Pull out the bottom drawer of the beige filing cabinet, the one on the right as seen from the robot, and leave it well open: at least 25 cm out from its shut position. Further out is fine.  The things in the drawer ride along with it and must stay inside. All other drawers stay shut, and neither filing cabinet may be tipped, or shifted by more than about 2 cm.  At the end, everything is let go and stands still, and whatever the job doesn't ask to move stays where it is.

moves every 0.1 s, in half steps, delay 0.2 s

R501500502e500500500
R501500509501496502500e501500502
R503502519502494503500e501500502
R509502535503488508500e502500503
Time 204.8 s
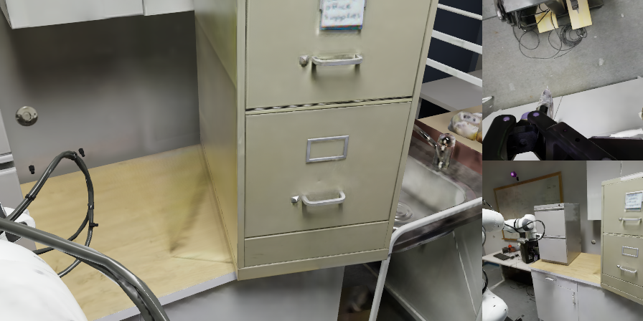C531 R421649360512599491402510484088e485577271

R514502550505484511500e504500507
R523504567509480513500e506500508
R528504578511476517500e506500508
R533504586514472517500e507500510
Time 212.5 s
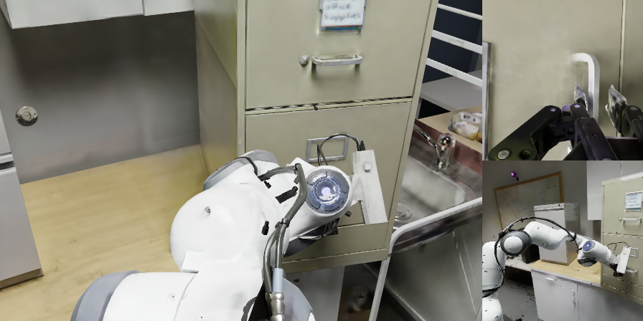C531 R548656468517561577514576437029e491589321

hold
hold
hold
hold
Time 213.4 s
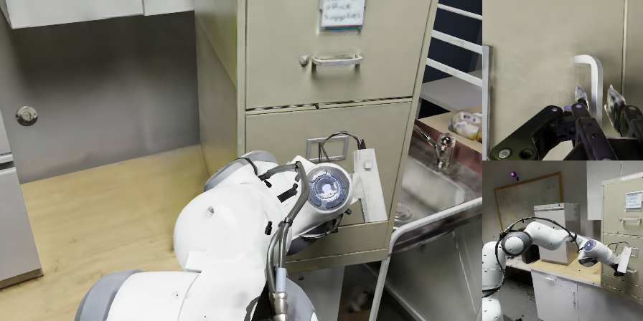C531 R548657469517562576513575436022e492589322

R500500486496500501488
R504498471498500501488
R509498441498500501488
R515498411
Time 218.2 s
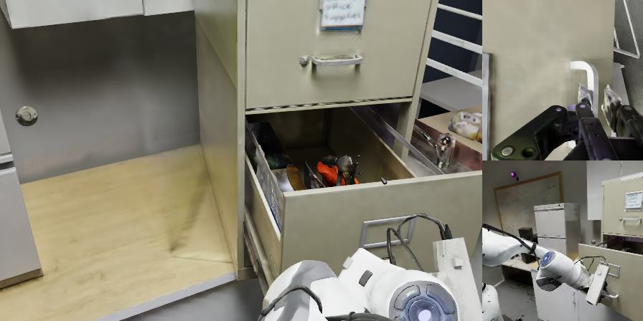C531 R565656398519567572513571431025e499580259

R471486464499494503500
R469474453499494503540
R466464446499496503540e463526419
R465466447501496504540e464528421
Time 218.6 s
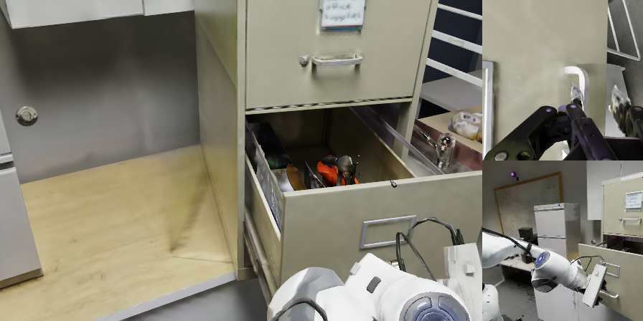C531 R566653393519566573513572432036e497581253

R462472451501496504540
R465486466499496506533
R468498478499496506525
R473508489498496504516
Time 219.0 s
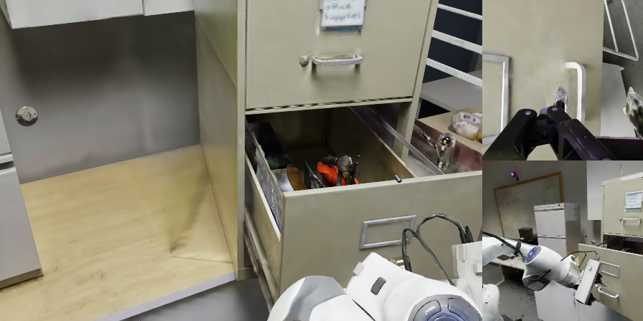C531 R564647387519565573514572432067e493583245

R478514496498498504508
R479514497
R480514499
R484510498
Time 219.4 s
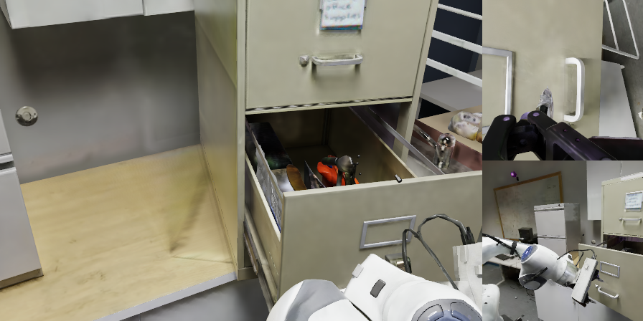C531 R563646385518565573514572432088e491585242

R489506498
R493502497
hold
hold
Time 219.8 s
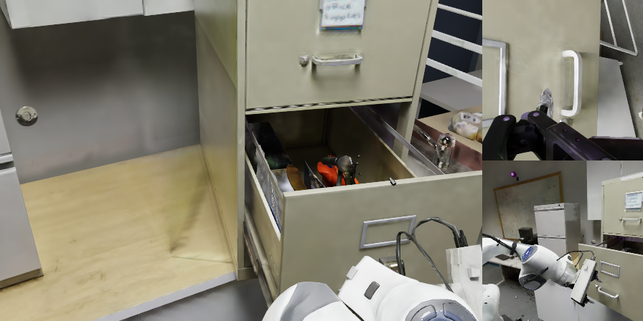C531 R561647385517566573513572432088e491585242

hold
hold
hold
hold
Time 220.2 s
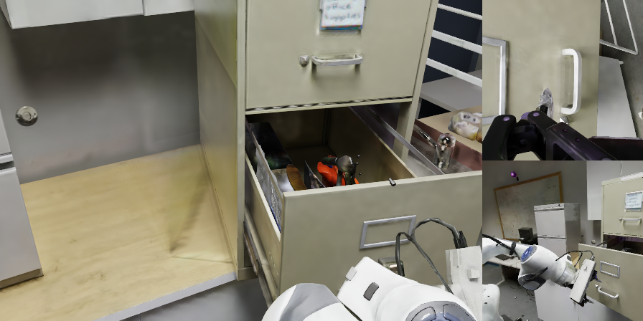C531 R561647385517566573513572432088e491585241

hold
hold
hold
hold
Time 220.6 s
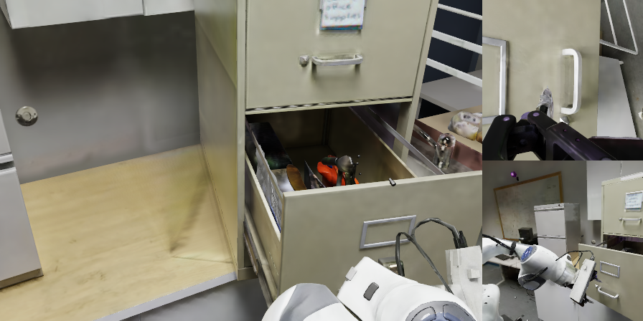C531 R560647385517566573513572432088e491585241

hold
hold
hold
hold
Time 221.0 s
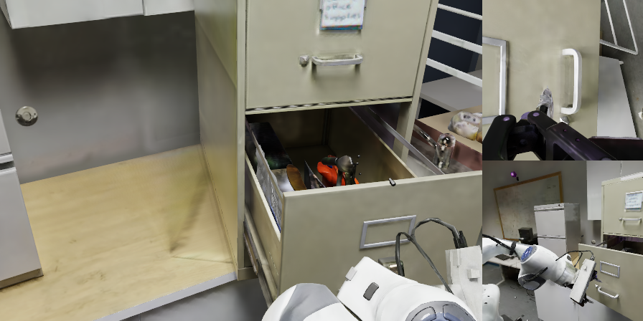C531 R560647385517566573513572432088e491585241

hold
hold
hold
hold
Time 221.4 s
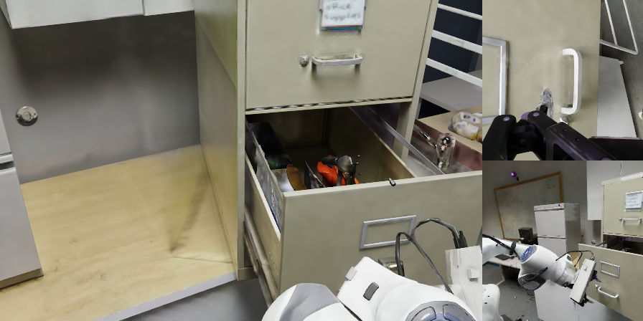C531 R560647385517566573513572432088e491585241

done
